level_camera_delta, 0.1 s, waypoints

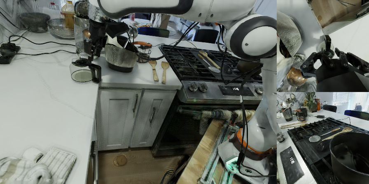R -160 301 589, -17 98 4, -34 -3 -94, 50. Camera 447, 10 63 77, 99 -16 0

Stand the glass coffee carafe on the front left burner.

R496503496502501499499
